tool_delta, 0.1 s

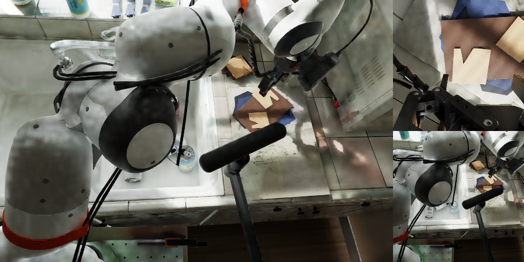R 311 658 475, 3 100 -1, -76 2 -65, 87. Camera 740, 10 90 42, 99 -11 0

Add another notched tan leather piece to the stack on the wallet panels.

R499500502500500501501
